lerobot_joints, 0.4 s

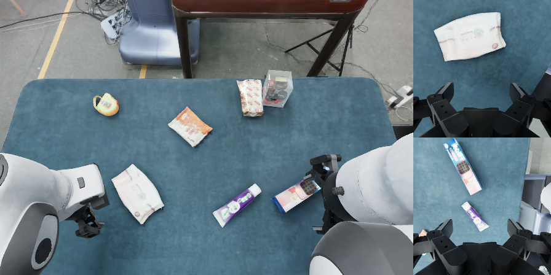R joints 0 -41 -1 -152 0 113 44, 338 -249 314, 3 2 -100, -100 0 -3, 85. L joints 4 -21 -6 -161 -3 140 23, 360 241 160, 0 0 -100, -92 -39 0, 85. Camera 288 -40 770, 39 -1 -92, -3 -100 0
{"right_j1.pos": 0.5, "right_j2.pos": -41.1, "right_j3.pos": -1.0, "right_j4.pos": -152.3, "right_j5.pos": 0.5, "right_j6.pos": 113.0, "right_j7.pos": 44.2, "right_grip.pos": 100, "left_j1.pos": 4.2, "left_j2.pos": -20.6, "left_j3.pos": -6.1, "left_j4.pos": -161.2, "left_j5.pos": -3.5, "left_j6.pos": 140.5, "left_j7.pos": 23.4, "left_grip.pos": 100}

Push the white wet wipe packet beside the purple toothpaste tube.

{"right_j1.pos": 0.5, "right_j2.pos": -41.1, "right_j3.pos": -1.0, "right_j4.pos": -152.3, "right_j5.pos": 0.5, "right_j6.pos": 113.0, "right_j7.pos": 44.2, "right_grip.pos": 100, "left_j1.pos": 5.9, "left_j2.pos": -10.5, "left_j3.pos": -8.4, "left_j4.pos": -162.4, "left_j5.pos": -3.2, "left_j6.pos": 152.3, "left_j7.pos": 14.9, "left_grip.pos": 100}
